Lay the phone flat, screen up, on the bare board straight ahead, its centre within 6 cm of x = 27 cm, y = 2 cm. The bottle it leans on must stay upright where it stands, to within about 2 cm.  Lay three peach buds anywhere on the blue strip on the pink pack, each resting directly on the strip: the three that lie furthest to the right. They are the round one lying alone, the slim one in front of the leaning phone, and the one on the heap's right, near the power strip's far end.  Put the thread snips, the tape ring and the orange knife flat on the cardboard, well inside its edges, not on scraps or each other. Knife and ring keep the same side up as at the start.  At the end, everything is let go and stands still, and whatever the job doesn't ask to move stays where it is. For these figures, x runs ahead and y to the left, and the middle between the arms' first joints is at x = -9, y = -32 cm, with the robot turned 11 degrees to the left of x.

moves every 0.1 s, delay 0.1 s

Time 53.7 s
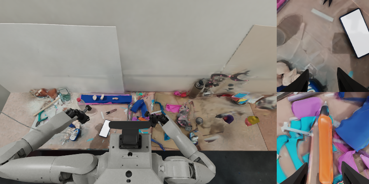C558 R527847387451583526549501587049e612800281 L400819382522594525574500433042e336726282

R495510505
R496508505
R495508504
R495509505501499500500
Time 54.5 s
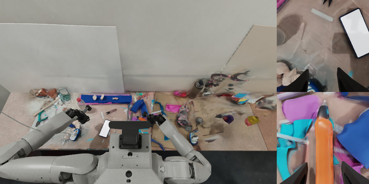C558 R523854390451583526548501588049e607804284 L400819381522594525574500433042e336726282

R497505502
R499503502
hold
R500500501501500500460
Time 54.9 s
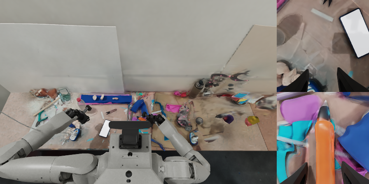C558 R522856390451583526548501588049e606804284 L400819381522594525574500433042e336726282

R500500501501500500460
R500500501501500500464
R499500500500500500472
R499500500500500500472
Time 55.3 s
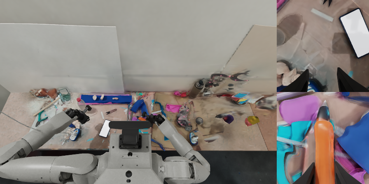C558 R522856390451583527548500588028e606804284 L400819381522594525574500433042e336726282

R500500500500500500472
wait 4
R500491500
R500483500
R503472499500502500490
R506465499501504500490
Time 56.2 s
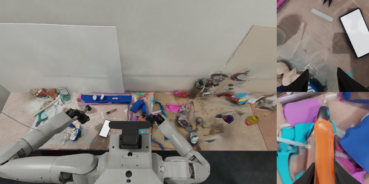C558 R521852390451583527549501587028e606804284 L400819381522594525574500433042e336726282

R512468494501507501490
R515475488500510501490
R514490482498510500490
R510497482498508500490
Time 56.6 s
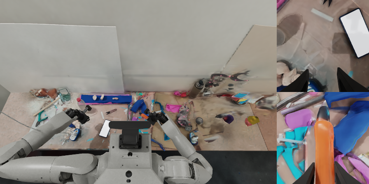C558 R527840390454582534559499581028e609802280 L400819381522594525574500433042e336726282

R511498485498508500490
R521493489500510499490e543465504
R530488494502514498490e534471493
R526492487500515498490
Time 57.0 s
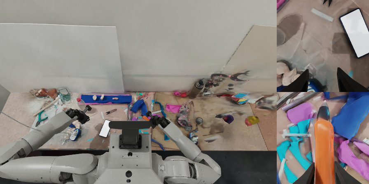C558 R531839385459582539569500572028e619795277 L400819381522594525574500433042e336726282

R518500481498516500490
R513503478498516501490
R512505481498518501490e491507468
R509506484499518501490
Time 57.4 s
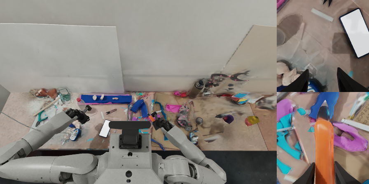C558 R541837381471583548585498553028e622792268 L400819381522594525574500433042e336726282

R507507485499518502490
R507506487499519502490e478514471
R505508485498519503490e481510475
R506507487499518502490
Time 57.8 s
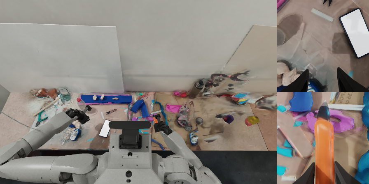C558 R546840376485583553596499529028e614798257 L400819381522594525574500433042e336726282

R512503492501519501490
R506506488500519502490e475511478
R504508486499519503490e476510479
R508506488499518502490
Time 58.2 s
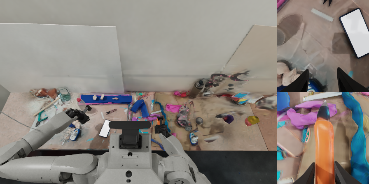C558 R550842372499583556600499502028e605802248 L400819381522594525574500433042e336726282

R510511493501516501490
R503518493500512502490
R501520493499508501490e474508486
R503517496499505500490e478507489
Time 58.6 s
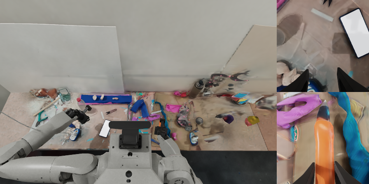C558 R554847370509583555599500483028e596805242 L400819381522594525574500433042e336726282

R500513498
R498510499
R501508500
R502508500e489503495
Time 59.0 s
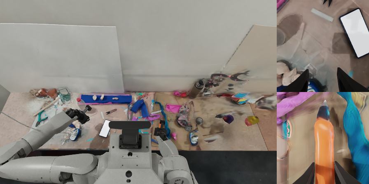C558 R554851369511583554598501480028e591807240 L400819381522594525574500433042e336726282

R501508500e486504494
R500509498
R497508497499501501490
R499503499
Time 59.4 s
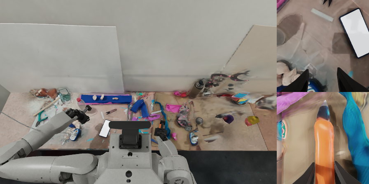C558 R554854369511583555598501479028e588808238 L400819381522594525574500433042e336726282

hold
hold
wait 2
R500501500500500500519
R501501500500500500519
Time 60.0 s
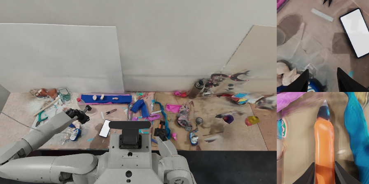C558 R554854369511583555598501479028e587808238 L400819381522594525574500433042e336726282

R501501500500500500518
R500499500e492502497
R500489500e488503496
R498482499
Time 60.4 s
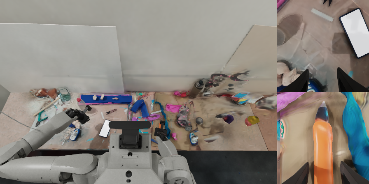C558 R555854369512583555598500478046e587808238 L400819381522594525574500433042e336726282

R491473500500497500522
R487467502501495500522
R477473504501491501513
R469480506501488501500e501504513
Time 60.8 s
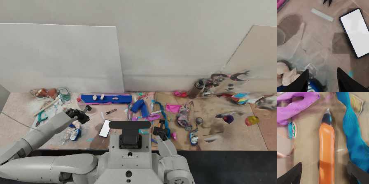C558 R552845369510583555598499483066e584809238 L400819381522594525574500433042e336726282

R463491507501485501500e506504517
R465496507501485500500
R467498508501485499500
R467499508501486499500
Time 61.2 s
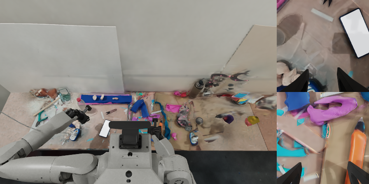C558 R536842370497583556600502502067e586810244 L400819381522594525574500433042e336726282

R467498509501486499500
R467498508501485499500e522499536
R467498509502485499500e525497540
R470498511502485499500
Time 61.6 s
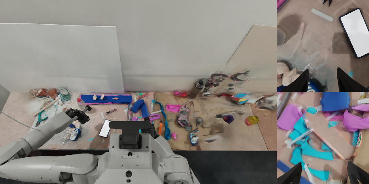C558 R521842371485583554597502523067e590811254 L400819381522594525574500433042e336726282

R471497512502486499500
R467497511502486499500
R465498509501485500500e515494548
R468498511501486499500e515492551
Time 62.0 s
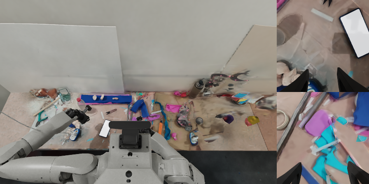C558 R506842373474582552591502542067e596810269 L400819381522594525574500433042e336726282

R470497513502485499500
R466496514503485500500
R479496510502491499500e508491540
R483496509501493499500e508489539
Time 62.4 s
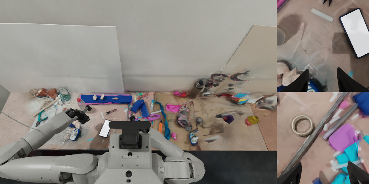C558 R493843375465581547581502558067e599808285 L400819381522594525574500433042e336726282

R482497508501491500500
R484497512502492500500
R490497510502496499500
R489499504501496500500e507487529
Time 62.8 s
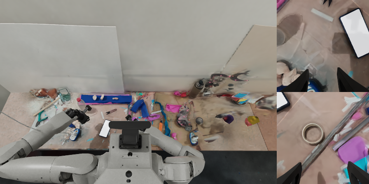C558 R487842378461581544575501566067e600805297 L400819381522594525574500433042e336726282

R487500500500495500500e509484533
R489498503500494500500e509483535
R497493514503497499500
R497494513503498500500
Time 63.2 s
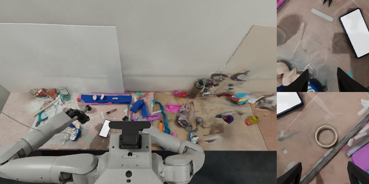C558 R481843376458581540570502571067e601801306 L400819381522594525574500433042e336726282

R493499504501497500500e504487523
R492503498499496500500e506484526
R494498503500497500500e505483527
R501492514
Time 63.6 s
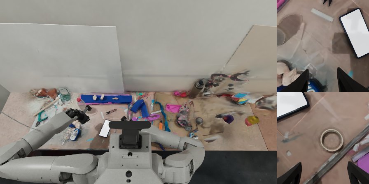C558 R478844375455581537567503574067e602798313 L400819381522594525574500433042e336726282

R503495510
hold
R501503497
hold
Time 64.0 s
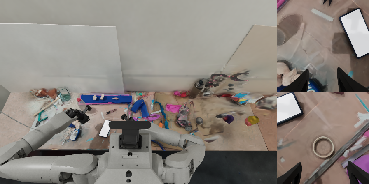C558 R478841379456580540567500574067e603795317 L400819381522594525574500433042e336726282

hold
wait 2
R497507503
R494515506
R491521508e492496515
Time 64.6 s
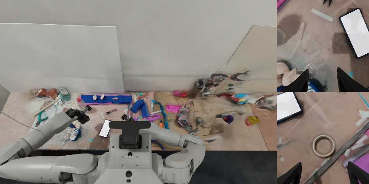C558 R479844379456581539567501574067e603795318 L400819381522594525574500433042e336726282

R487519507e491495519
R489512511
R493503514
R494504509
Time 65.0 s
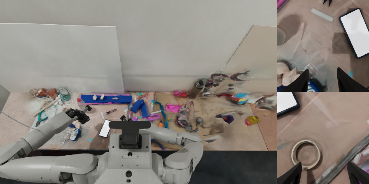C558 R476852381457581539567501574067e600795322 L400819381522594525574500433042e336726282

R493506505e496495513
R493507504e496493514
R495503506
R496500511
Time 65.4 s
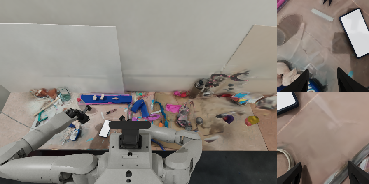C558 R474856381456581538567501574067e598794325 L400819381522594525574500433042e336726282

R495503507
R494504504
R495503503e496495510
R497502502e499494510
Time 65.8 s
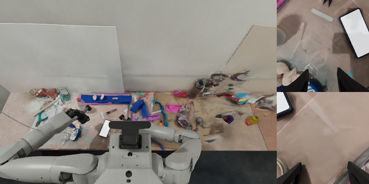C558 R473857384456581539568501574067e597794326 L400819381522594525574500433042e336726282

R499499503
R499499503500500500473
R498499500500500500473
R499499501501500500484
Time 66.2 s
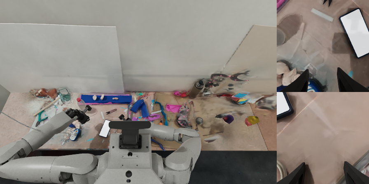C558 R472857385456581539567501574047e597792329 L400819381522594525574500433042e336726282

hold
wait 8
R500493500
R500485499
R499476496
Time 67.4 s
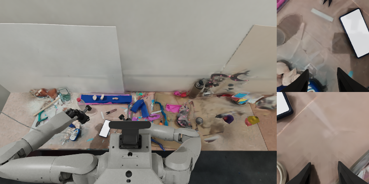C558 R472856384456581540567500574039e597792329 L400819381522594525574500433042e336726282

R499471495
R501473488500500500529e507492505
R500478481499500500529e508492504
R498485474499500500517
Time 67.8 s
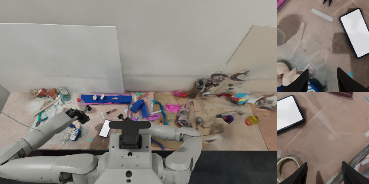C558 R471846381456580540567500574058e598791329 L400819381522594525574500433042e336726282

R498491473
R499498479
R499502479
R500501482e502500498
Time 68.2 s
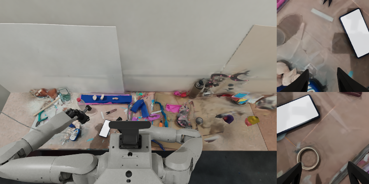C558 R469842372456580540567500574067e599791328 L400819381522594525574500433042e336726282

R500500482e502499499
R499499485
R500498492
R501498494
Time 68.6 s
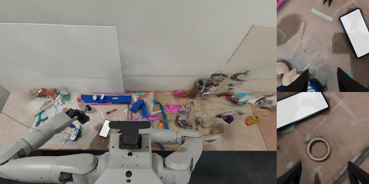C558 R469843365456581539567501574067e599792327 L400819381522594525574500433042e336726282

R500499492
R500500491
R500500492
R500500491
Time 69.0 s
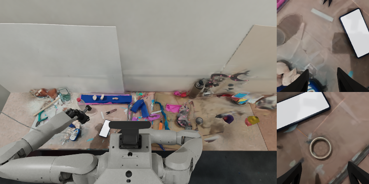C558 R469842363456581540567500574067e600792326 L400819381522594525574500433042e336726282

R500500491
R500501494
R500501497
hold
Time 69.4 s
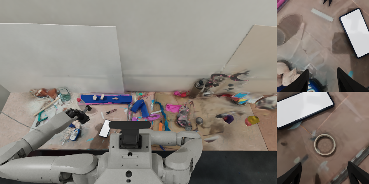C558 R468842361456581539567500574067e599793325 L400819381522594525574500433042e336726282

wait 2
R498508504
R494515507
R491521510
R488520509
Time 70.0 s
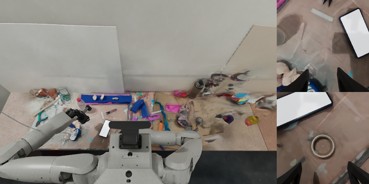C558 R468846363457581540568500573067e598793325 L400819381522594525574500433042e336726282

R489516508
R494510505
R495508504
R494508505
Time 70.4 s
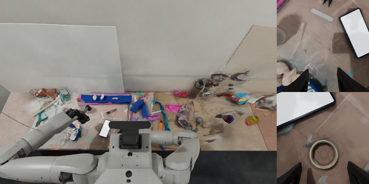C558 R465852365457581539568501574067e595795326 L400819381522594525574500433042e336726282

R494509505
R494507503
R495506503e495505497
R496506503e495505496
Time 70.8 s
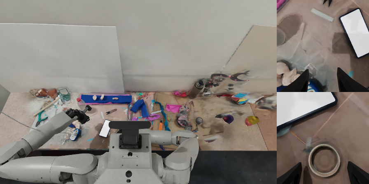C558 R463855366456581540568501574067e593796327 L400819381522594525574500433042e336726282

R496506503
R497506501
R497503500
hold
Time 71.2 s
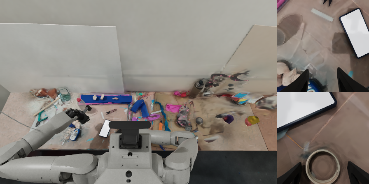C558 R462856368456581540568501573067e591797326 L400819381522594525574500433042e336726282

R499501499500499500473
R500501500500499500473
R500501500500499500484
R500501500500500500493
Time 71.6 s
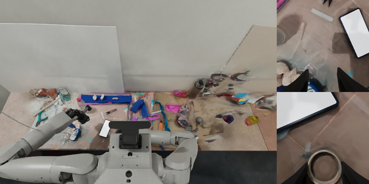C558 R461856368456581540568501574047e591797326 L400819381522594525574500433042e336726282

R500501500500500500493
R501501500500500499493
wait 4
R500491500500500500505
R500482500
R503472501
R503462504
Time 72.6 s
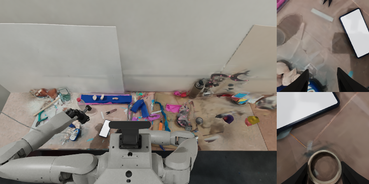C558 R461854366457581539567500574047e591797327 L400819381522594525574500433042e336726282

R510463511
R515466514
R521472516
R524475519
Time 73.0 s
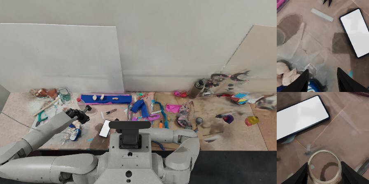C558 R465841370456581539567501574047e595793329 L400819381522594525574500433042e336726282

R528481521
R529485523501502500500e526474510
R531489523e526472510
R531489525
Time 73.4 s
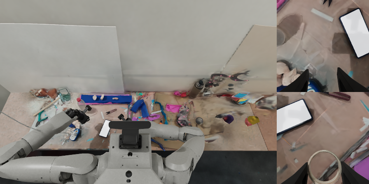C558 R475835377457581539568501574047e604786331 L400819381522594525574500433042e336726282

R531488527
R531490525
R531490525501502500500
R531490525e522473503
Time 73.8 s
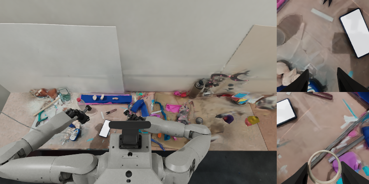C558 R485832385456581539568501574047e612777332 L400819381522594525574500433042e336726282

R532491526e521472504
R532490527
R532489529502502500500
R532493526
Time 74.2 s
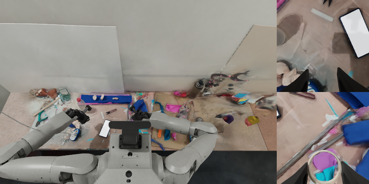C558 R497830393457581539568501573047e620769332 L400819381522594525574500433042e336726282

R531493525501502500500
R532493526
R531493526e514480498
R531494526e513480498
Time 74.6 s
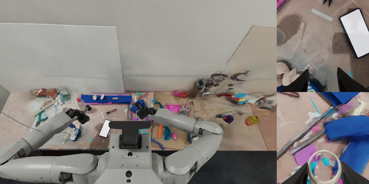C558 R508829401457581539569501572047e625763330 L400819381522594525574500433042e336726282

R532494527502502500500
R531494527502502500500
R531496525
R531496525
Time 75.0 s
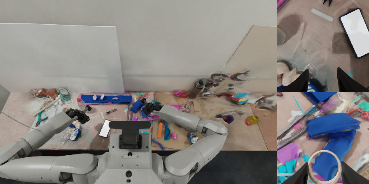C558 R519829410458581540570501572047e629757329 L400819381522594525574500433042e336726282

R531497525501502500500
R531499524
R530500524
R530499524502501500500
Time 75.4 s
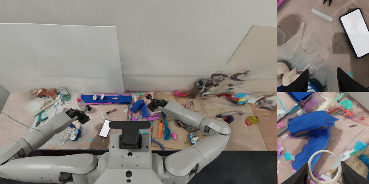C558 R530829419458581540571501571047e632754328 L400819381522594525574500433042e336726282

R531499525
R530500524501502501500
R530501524
R530501523
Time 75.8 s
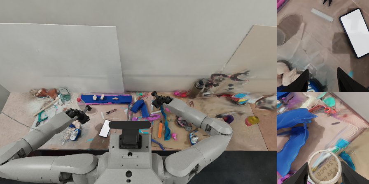C558 R542830428458581541571501570047e633752328 L400819381522594525574500433042e336726282

R530501523
R530502524
R530504524501502499500
R528505524
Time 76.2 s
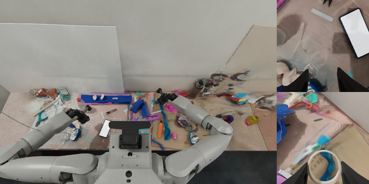C558 R554832436459581542572501569047e633750329 L400819381522594525574500433042e336726282

R524510521
R521514520
R518521517
R515525515e489516505
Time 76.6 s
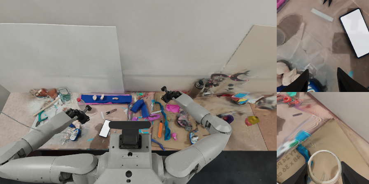C558 R565837444460581542573500568047e631751331 L400819381522594525574500433042e336726282

R506516509e492513502
R501520502
R499522499
R501521503
